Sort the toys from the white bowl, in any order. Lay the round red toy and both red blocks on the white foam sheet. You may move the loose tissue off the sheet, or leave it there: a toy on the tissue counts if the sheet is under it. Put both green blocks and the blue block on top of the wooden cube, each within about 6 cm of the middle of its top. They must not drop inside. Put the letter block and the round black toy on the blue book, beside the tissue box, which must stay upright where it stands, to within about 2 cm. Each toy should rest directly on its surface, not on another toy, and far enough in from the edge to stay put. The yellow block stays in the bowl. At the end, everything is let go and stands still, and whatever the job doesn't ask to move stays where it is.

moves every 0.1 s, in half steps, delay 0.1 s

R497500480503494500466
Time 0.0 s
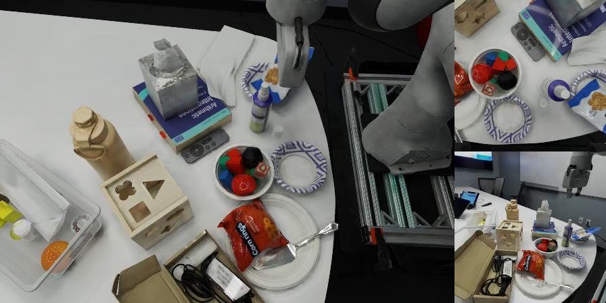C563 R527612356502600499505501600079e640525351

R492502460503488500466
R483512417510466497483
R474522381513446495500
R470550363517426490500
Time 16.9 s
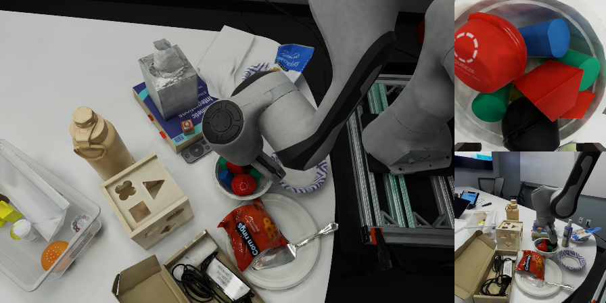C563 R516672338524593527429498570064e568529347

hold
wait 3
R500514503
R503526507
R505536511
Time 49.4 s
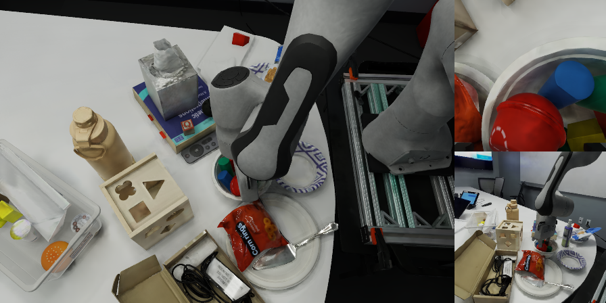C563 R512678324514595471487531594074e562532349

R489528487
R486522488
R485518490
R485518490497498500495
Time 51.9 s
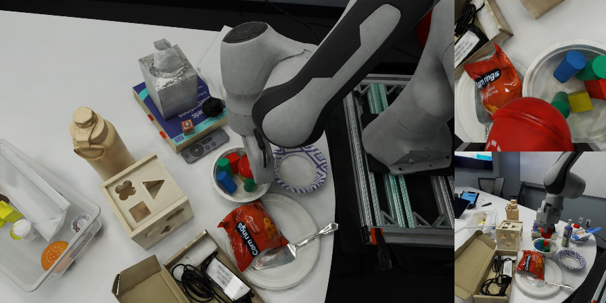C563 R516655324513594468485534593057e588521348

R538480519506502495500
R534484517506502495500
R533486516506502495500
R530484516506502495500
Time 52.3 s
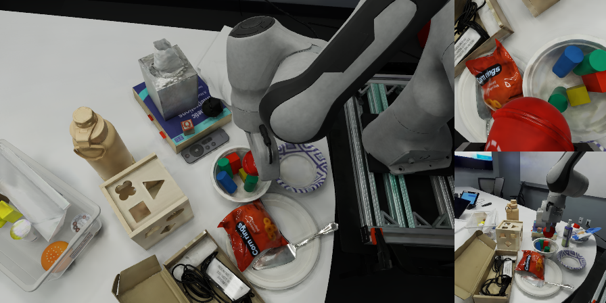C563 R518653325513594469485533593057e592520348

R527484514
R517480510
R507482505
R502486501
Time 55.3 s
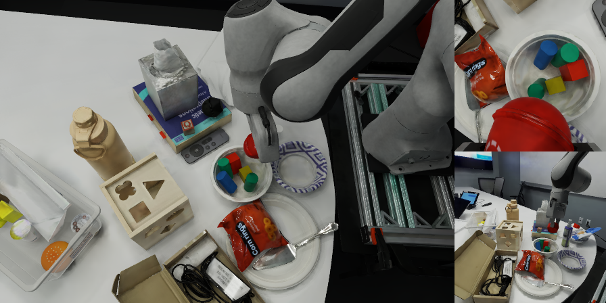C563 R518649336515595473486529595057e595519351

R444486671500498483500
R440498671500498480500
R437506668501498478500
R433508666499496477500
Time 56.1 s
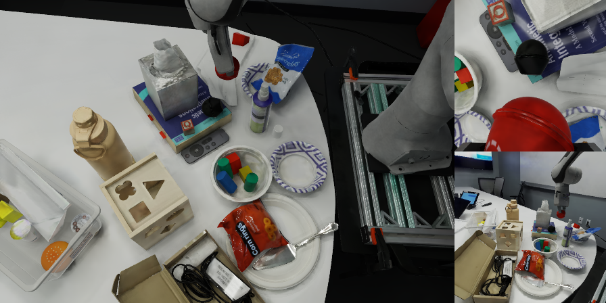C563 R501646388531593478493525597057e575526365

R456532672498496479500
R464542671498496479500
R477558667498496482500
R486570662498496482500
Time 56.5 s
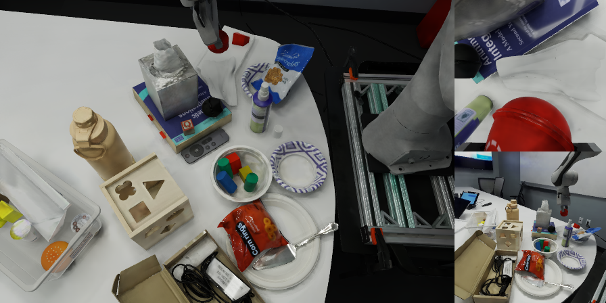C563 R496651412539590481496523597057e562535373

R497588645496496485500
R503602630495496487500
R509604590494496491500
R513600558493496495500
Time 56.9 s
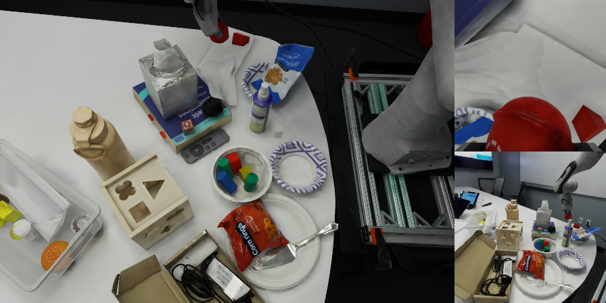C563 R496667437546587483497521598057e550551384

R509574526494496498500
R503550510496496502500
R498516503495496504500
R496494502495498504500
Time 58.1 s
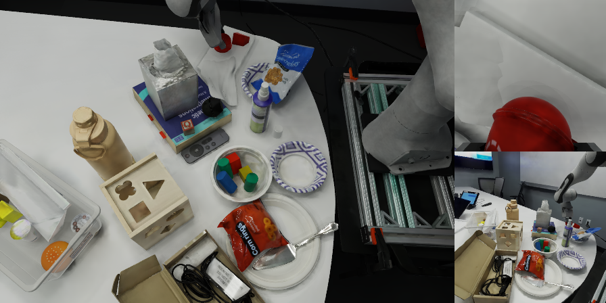C563 R498682442548586483496522598057e545562390

R508514489
R508512489
R507510490
R506510492
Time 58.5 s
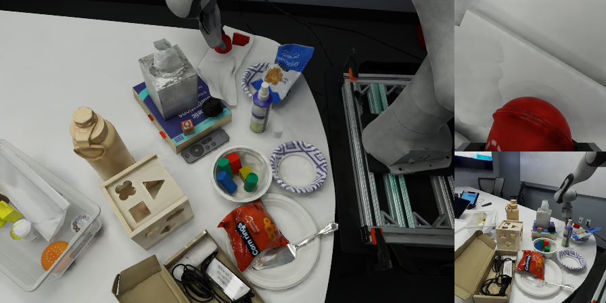C563 R498682442548586482496522597057e545563390

R506508492
R506508492
R506508492
R503504495
R502500497
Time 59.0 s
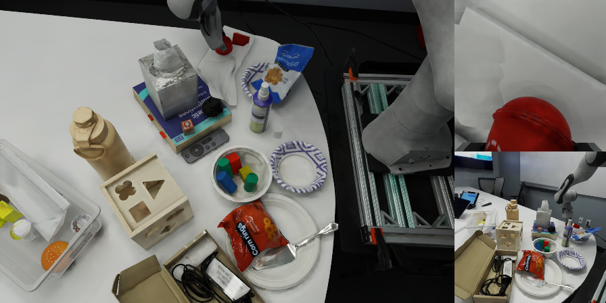C563 R499683441548586482496523597057e545563390

hold
R500496497
R500496497
R500496497
R500496497
R500496497
R500496497
hold
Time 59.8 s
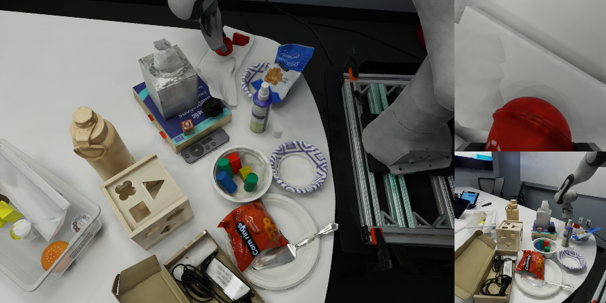C563 R499684441548586482496523597057e545562391

hold
hold
hold
hold
R500500500498502499520
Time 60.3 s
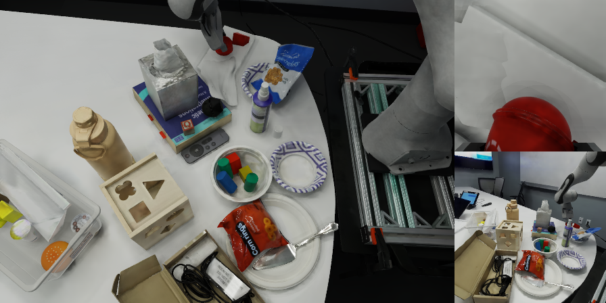C563 R499683441547586482496523597057e546562390

R500500500500502500520
R499500502500500500514
hold
hold
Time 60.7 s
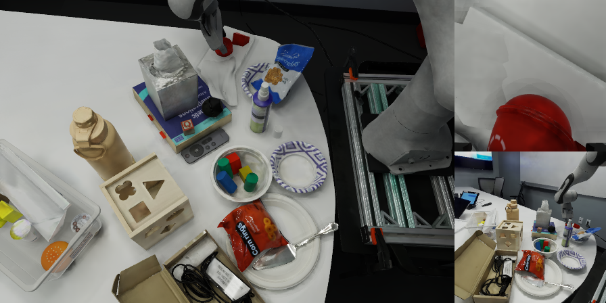C563 R499683441547586481496523597077e546561390

hold
R498478503500500497500
R495454504498498496500
R490410490500500497500
R485374480
R490360439505504503495
R501360398509506509495
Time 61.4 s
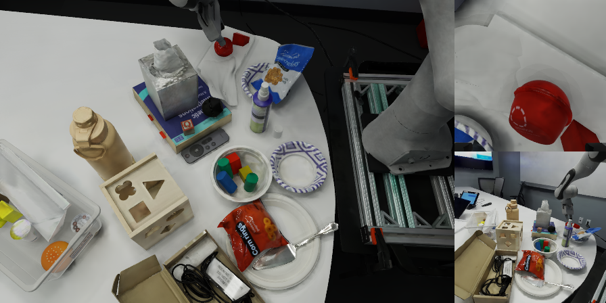C563 R498675440547586480496524597076e548558389

R521382353514512512489
R538400326514514515489
R550424312516516519489
R557442310517518522494
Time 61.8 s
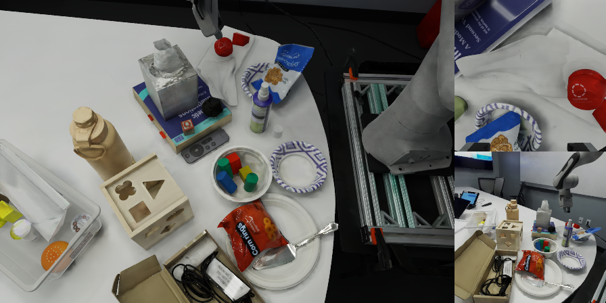C563 R496654421540590483499519598054e559540377

R560460309515520523491
R559470311517522524500
R555482313516522526500
R552488313516522526500
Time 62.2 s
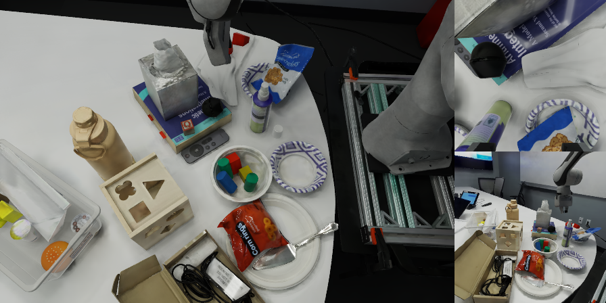C563 R502649396530594486505513599045e573527366

R551492315516522526500
R548494316513522526500
R546498319513522526500
R543500319510522527500
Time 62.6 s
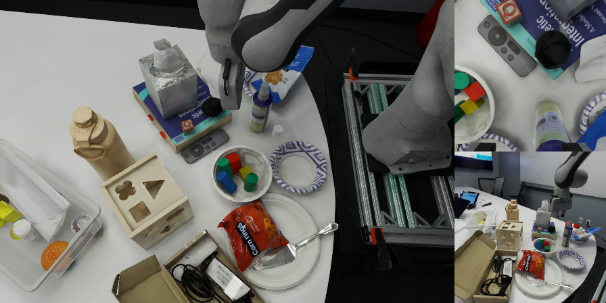C563 R509648364515598491515506599045e589521356

R541516325510520524500
R538530333508518523500
R527570365506516519500
R519606393504514515500
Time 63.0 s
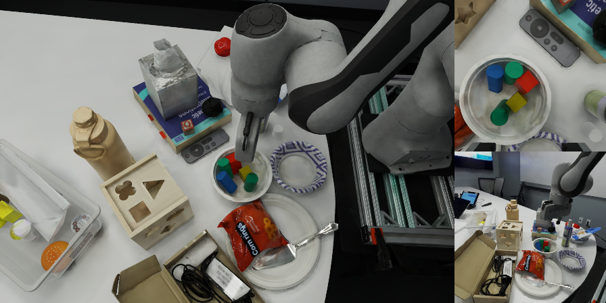C563 R514651340504600496522504597045e596519350

R505628435501508508500
R496642458
R487626474
R480604486
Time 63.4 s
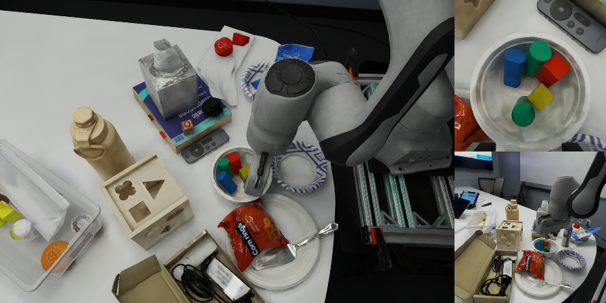C563 R519663328495600498527503596045e585522348

R474566489
R472536487
R473518486
R477508488
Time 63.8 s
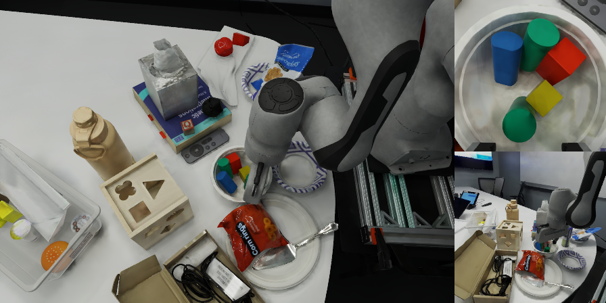C563 R519675327497600496528504596045e570528347

R478508489
R481508492
R483510493
R489510495
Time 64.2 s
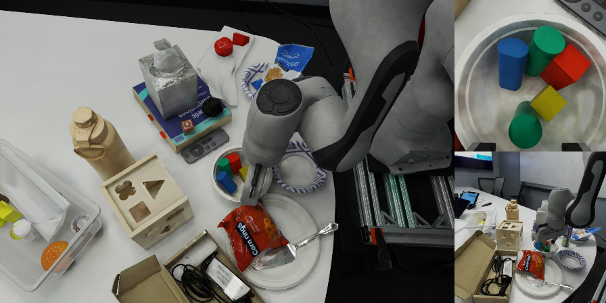C563 R517675326496600497528504596045e569528347

R495510497
R498508499
hold
hold
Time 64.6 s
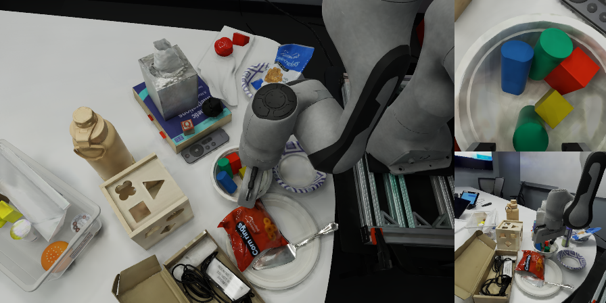C563 R516676326496600497528504596045e567529346

R502496501
R502494501
R502494501
R502494501
R502494501
R502494501
R502494501
R502494501
R500508500
R500520500
R500532500
R498542499
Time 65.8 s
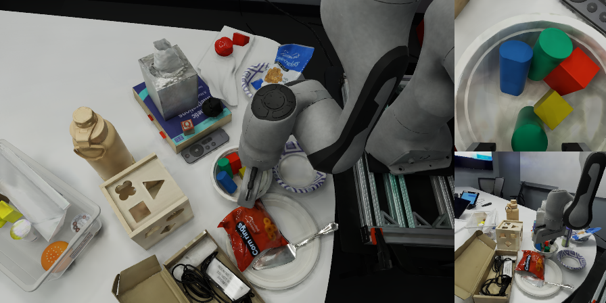C563 R516677326497600497528504596045e567530346

R498548496
R493552495
R492550494
R491548496
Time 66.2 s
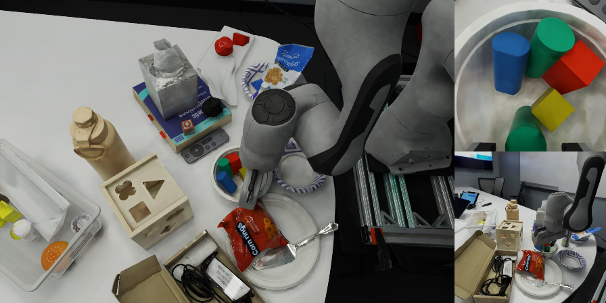C563 R517680326497600498528503596045e564532344

R492538497
R493530495
R495522497
R495518497
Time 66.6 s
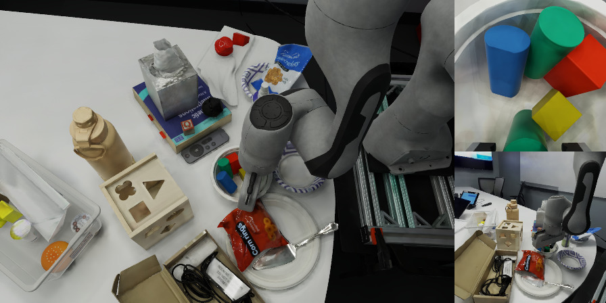C563 R517684326498600498528503596045e560534343

R495516497499500502495
R495516497499500502495
R495516497499500502489
R497514498499500502489
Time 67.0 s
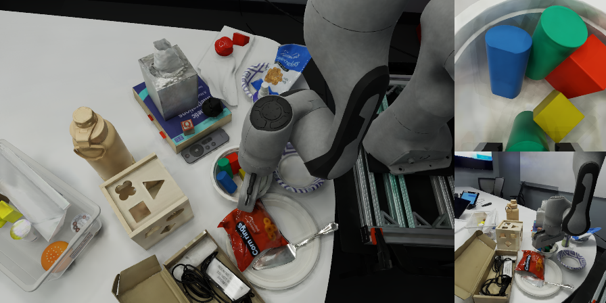C563 R516684326497600497528503596036e560535342

R497508500500500500495
R500506500500500500489
R500506500500500500495
R500506500500500500495
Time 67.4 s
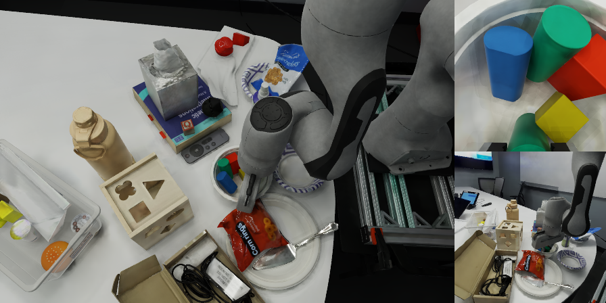C563 R516685326496600497528504596029e559535342

R509490501501498498495
R517476504501496496505
R520452500
R522430496
R518384488501498498500
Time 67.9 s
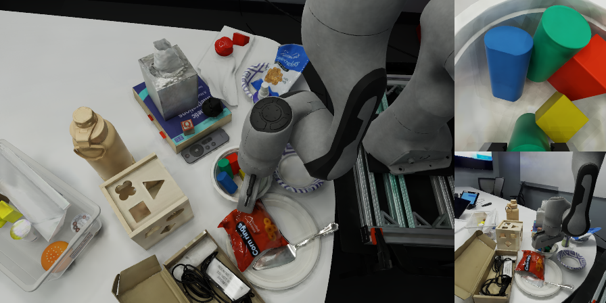C563 R516684325497600497527504596029e560534342

R514346488
R483328490
R458324497503496502500
R421346500504492501500
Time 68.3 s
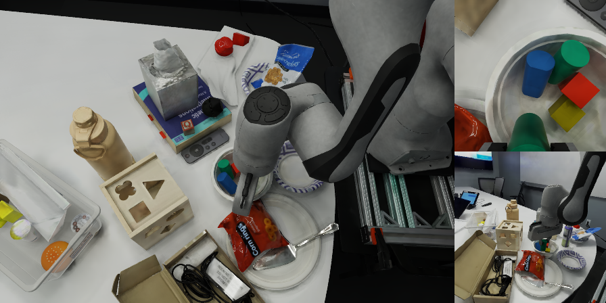C563 R514672320498600496528504596029e570528346

R391372494504488498500
R370396486502486494500
R357412480500484490500
R366426478500484490500
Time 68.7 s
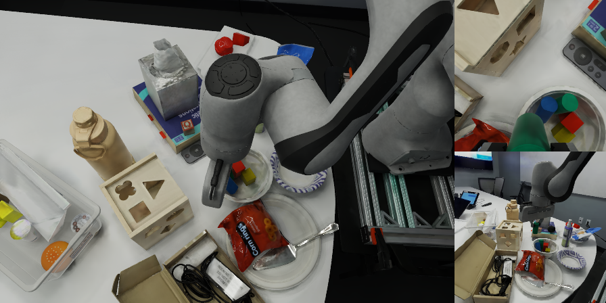C563 R496649319496600500523501597029e581523347

R373438478500486490500
R404456483500488490500
R429466489500490493500
R462478498500492493500
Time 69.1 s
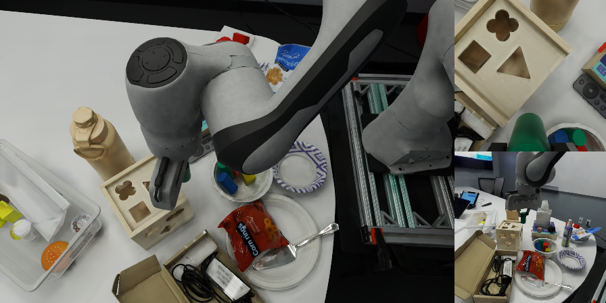C563 R477641315498600499519501598029e573526347

R486482502501492496500
R503482507501492496500
R510480507501492496500
R511478508501494496500
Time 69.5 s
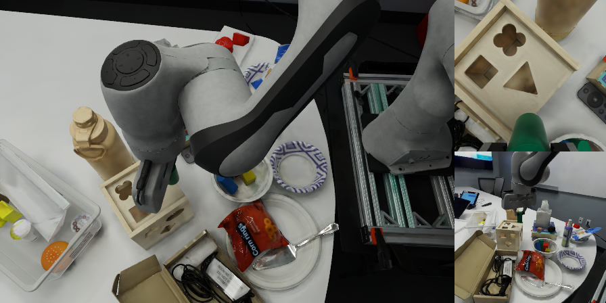C563 R473641314499600499519501598029e569528347

R511476508501494496500
R510476507
R509480504
R510484500
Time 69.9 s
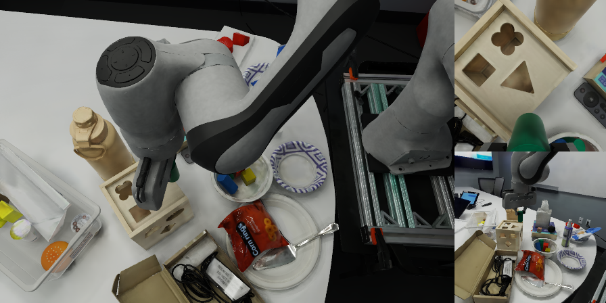C563 R473640315501600500517500599029e569528347

R510490497
R510496497
R510502497
R508506499
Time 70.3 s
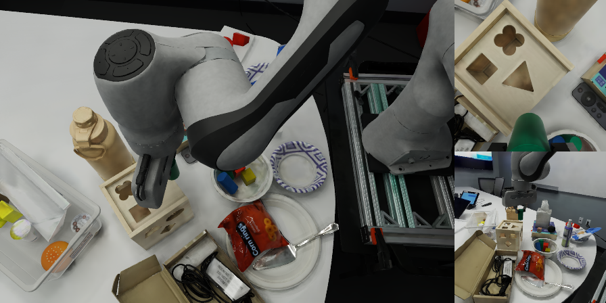C563 R473637315501600500516500599029e571527347

R507506500
R504504501
hold
hold
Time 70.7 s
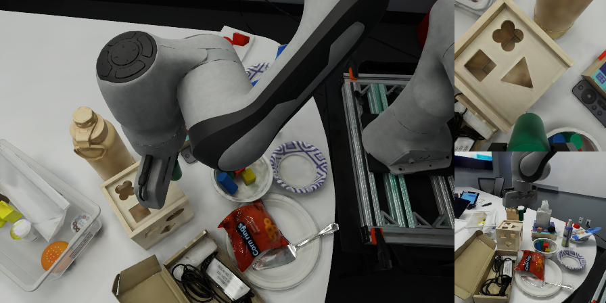C563 R474638315502600500516500599029e571527347

hold
hold
hold
hold
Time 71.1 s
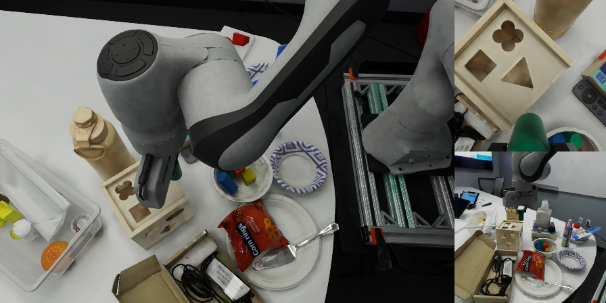C563 R474638315502600499516500599029e571527347

hold
R488490496
R479480492
R444478482500500503500
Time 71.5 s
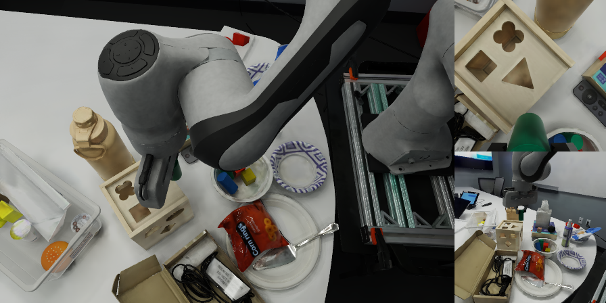C563 R474638315501600499516501599029e571527347

R412480472
R398512467
R393550463501500498500
R412588469
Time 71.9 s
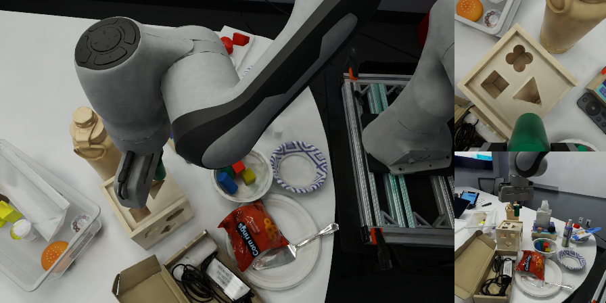C563 R466633312497600497516503599029e568529347

R429608479505500496500
R447598489507500497500
R459578495508502499500
R468546497509502501500
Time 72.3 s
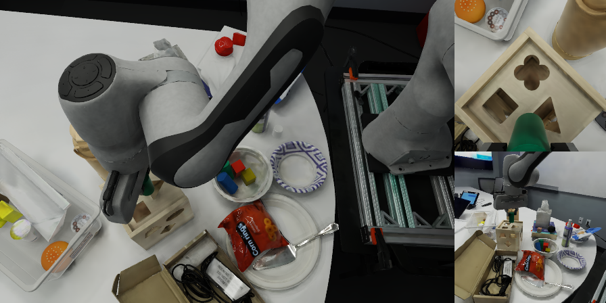C563 R460646310500600495516505599029e558536346

R472524497510502503500
R475510497510502503500
R477508498510502503500
R478510499509502501500
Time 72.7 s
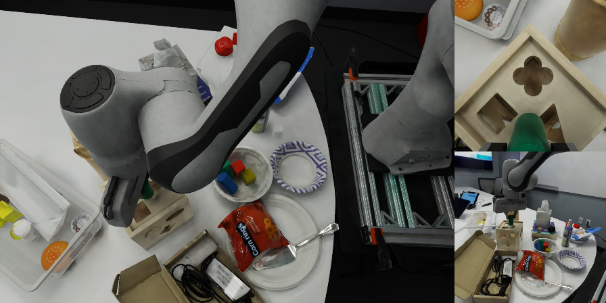C563 R459649309500600495515505599029e555538346

R479512502509502501500
R481520499507502500500
R487530498
R491530499
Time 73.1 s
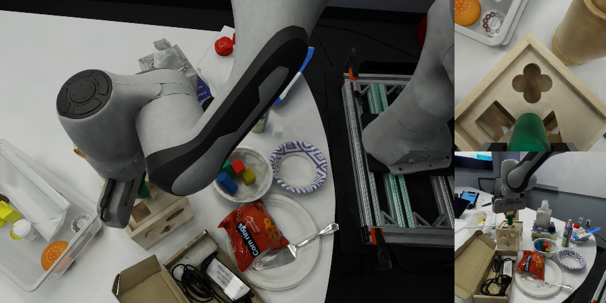C563 R457649309498600498516502599029e554539345

R494528501
R494518501
R494508501
R497508500
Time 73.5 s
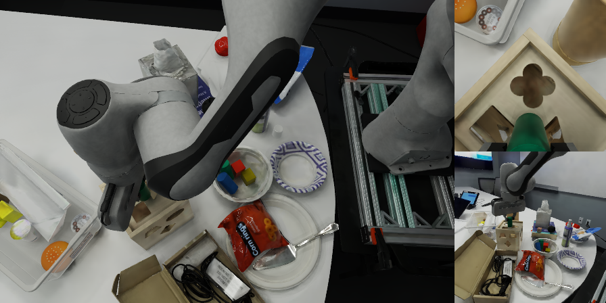C563 R456653309499600499516501599029e552541344

R497508500
R497508500
R497508500
R497508500
R497508500
R497508500
R497508500
R497508500
R500508500
R500508500
R500508500
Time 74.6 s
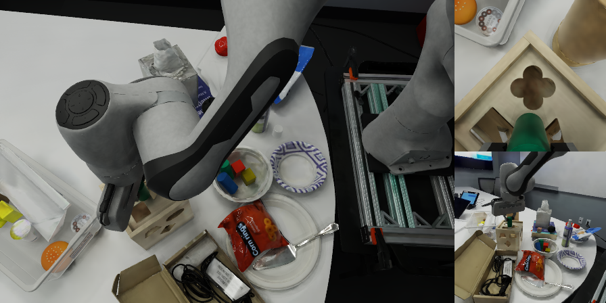C563 R456653309499600499516501599029e552541344

R500508500500500500520
R500508500500500500520
R500506500500500500514
R501494498
R500484497
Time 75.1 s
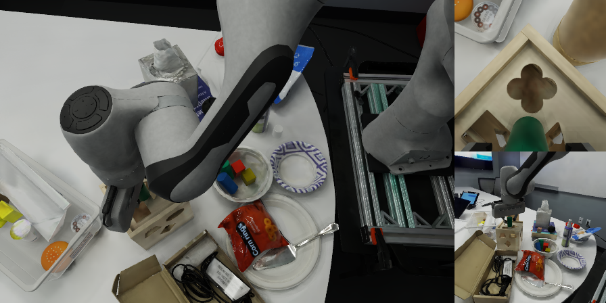C563 R456656309500600499516501599049e551542344

R501478498
R509462501498498499500
R517446504499498494500
R533418516499498494500
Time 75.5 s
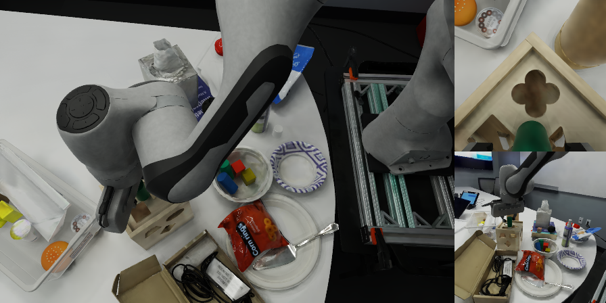C563 R455654309498600499516501599049e551542344

R546394525499498494500
R577398550492504494495
R610412573484512491495
R642450597477518488500
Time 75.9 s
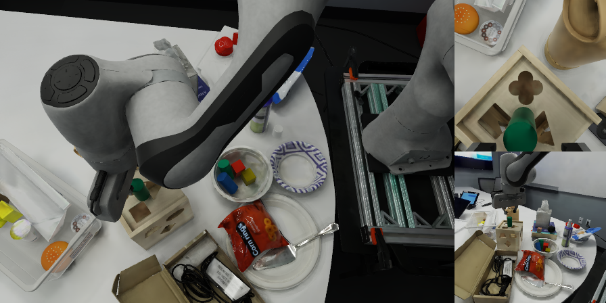C563 R456643311498600501517500598044e556537345

R664482612473522486500
R668520612470526484500
R665548606470528484500
R647584587470528484500
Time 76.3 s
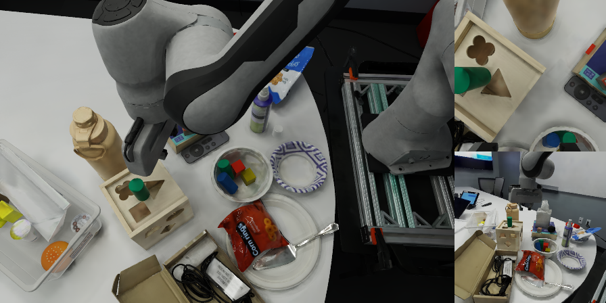C563 R475638328506599487531510594042e572527351

R628612572473528483500
R601632545476524485500
R580646522479520488500
R553638501485512494500
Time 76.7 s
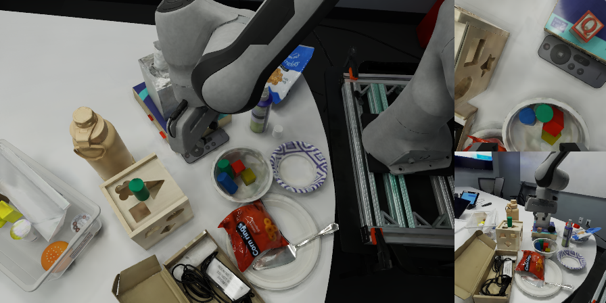C563 R490650338512596476544517588042e575525354

R537628489490506497500
R523598485493502500500
R517572483493500500500
R510540485494500501500
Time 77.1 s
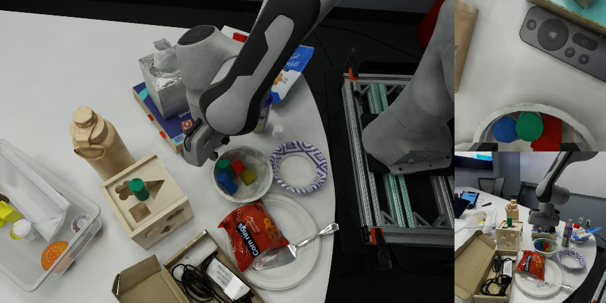C563 R497670339514595471549519585042e564531356

R505516489493500503500
R501504491493500503500
R500500490493500503500
R501500491493500503500
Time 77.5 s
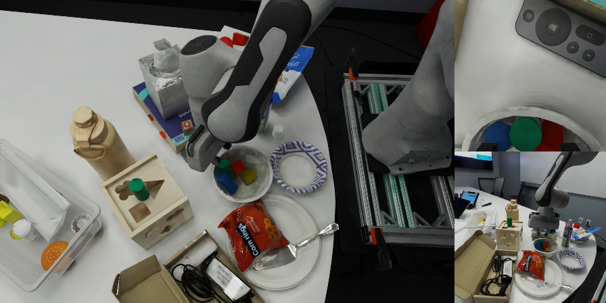C563 R498674338514595471549518585042e561533356

R503502492493500503500
R503502495
R504502498
R503502502
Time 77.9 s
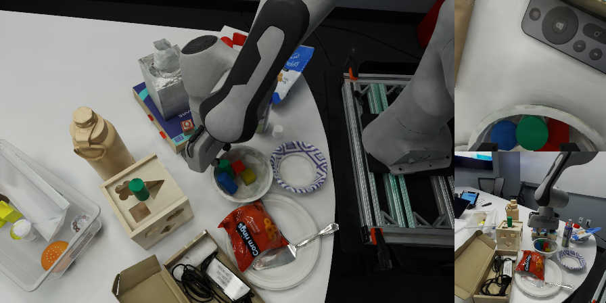C563 R497673337513594469549521585042e561533356

R503504502
R505504503
R505504503
R504502501
